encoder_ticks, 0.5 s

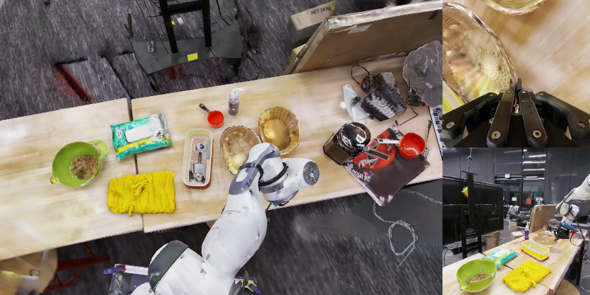R joints -31 16 -5 -118 36 126 -25, 515 -258 78, 22 36 -91, -54 -73 -42, 4. Camera 244 -139 1216, 29 3 -96, 9 -100 0
1700,2225,1994,704,2454,3482,1768,4

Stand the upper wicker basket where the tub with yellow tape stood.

1701,2224,1999,686,2476,3514,1741,0
